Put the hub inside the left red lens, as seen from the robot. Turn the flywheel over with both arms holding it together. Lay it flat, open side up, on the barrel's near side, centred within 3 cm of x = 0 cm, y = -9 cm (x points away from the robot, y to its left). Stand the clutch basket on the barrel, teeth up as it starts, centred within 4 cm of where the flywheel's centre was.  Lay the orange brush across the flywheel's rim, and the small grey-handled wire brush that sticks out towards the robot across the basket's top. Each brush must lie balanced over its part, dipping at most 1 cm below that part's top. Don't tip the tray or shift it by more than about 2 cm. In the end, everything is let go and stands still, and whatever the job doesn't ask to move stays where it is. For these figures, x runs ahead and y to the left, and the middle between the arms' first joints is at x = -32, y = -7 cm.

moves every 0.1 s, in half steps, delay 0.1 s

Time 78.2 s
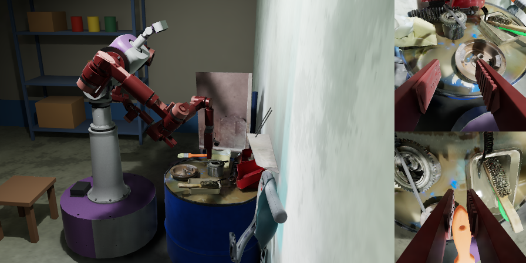C519 R515689679502600500487501401014e467616602 L466688723572563470462499407038e371643827

hold
hold
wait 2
R494510503
R489520505500502500490
R485524506
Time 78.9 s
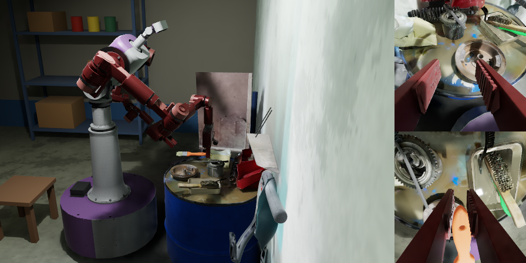C519 R513689680501600501485501401014e467616603 L466688723572563470462499407038e371643827

R487524506500502502490
R487522506498504502490
R487522506
R485524508
R485524506500502502490
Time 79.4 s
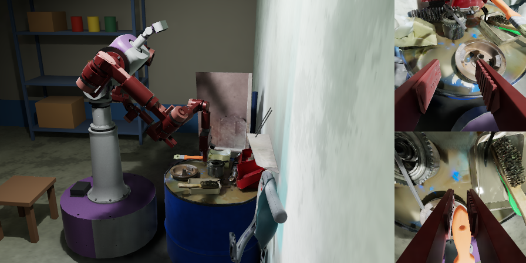C519 R509695682500600500483500401014e464620604 L466688723572563470462499407038e371643827

R487524506
R487524506
R485522508500502500490
R487524506
R487524506500502502490
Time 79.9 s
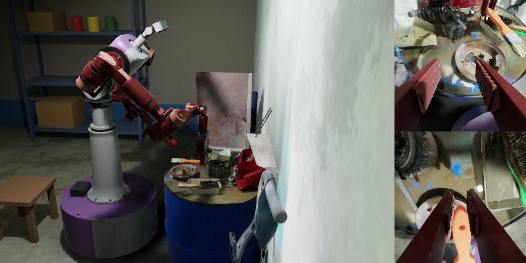C519 R505701684499600500481500402014e462623605 L466688723572563470462499407038e371643827

R485524506
R485522506500502502490
R487522506
R493524505
R498528500
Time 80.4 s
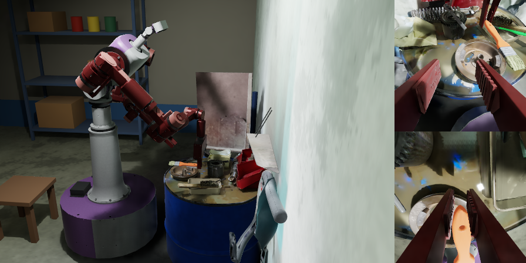C519 R502708685497600500480500402014e460625607 L466688723572563470462499407038e371643827

R500528500
R500528500
R500526500
R498522500
R498518500
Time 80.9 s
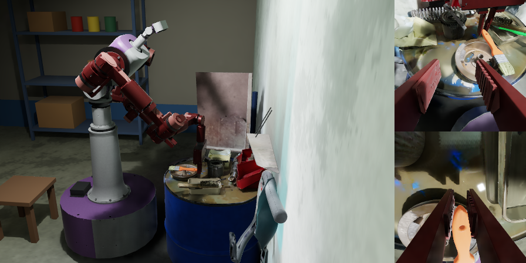C519 R501715685497600500480500402014e458627608 L466688723572563470462499407038e371643827

R500512500
R500508500
R500504500500502500516
R500502500500502500516
R500500502500500500506
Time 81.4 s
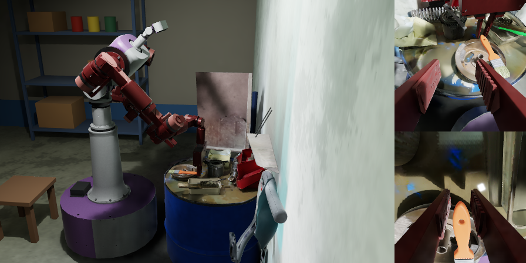C519 R501717685497600500479500402022e458628609 L466688723572563470462499407038e371643827

hold
hold
hold
R500490500
R500480500
R500462500
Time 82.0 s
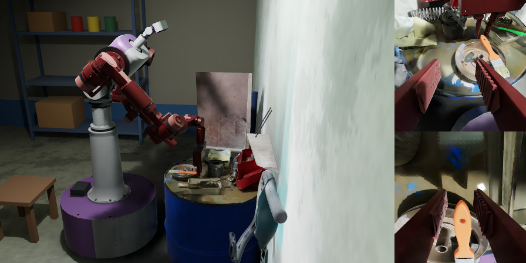C519 R501717686497600500479500402029e458627608 L466688723572563470462499407038e371643827

R502448500
R501428494
R499412490
R499408474
R497408458
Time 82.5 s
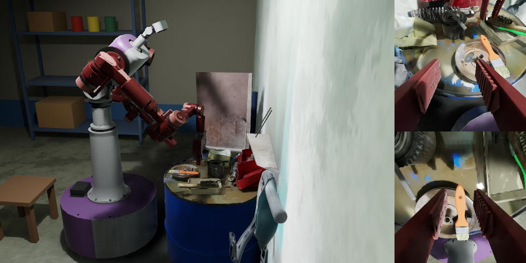C519 R501698684497600500480500402029e461623604 L466688723572563470462499407038e371643827

R498416448
R496420444
R498456466
R501490490
hold
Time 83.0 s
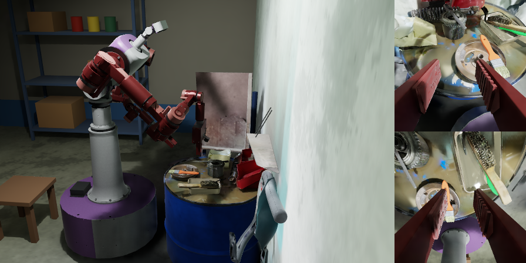C519 R500680673498600500479500402029e464617593 L466688723572563470462499407038e371643827

hold
hold
hold
hold
hold
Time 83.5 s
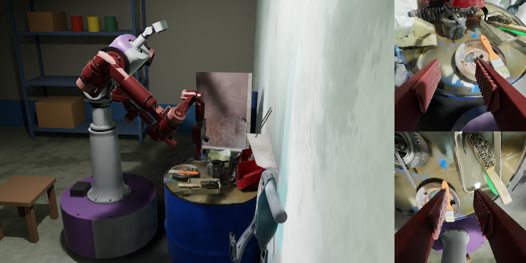C519 R500680673498600500479500402029e464617593 L466688723572563470462499407038e371643827

hold
hold
hold
hold
hold
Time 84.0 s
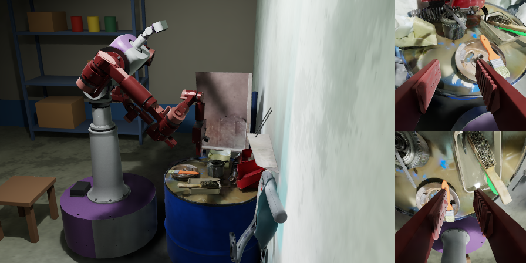C519 R500680673498600500479500402029e464617593 L466688723572563470462499407038e371643827

hold
hold
hold
hold
hold
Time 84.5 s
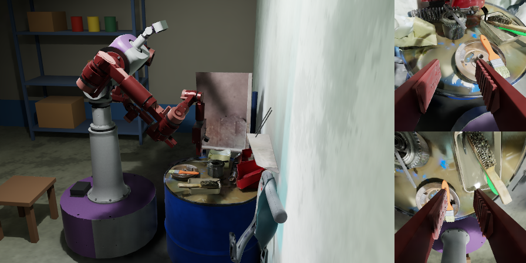C519 R500680673498600500479500402029e464617593 L466688723572563470462499407038e371643827

done
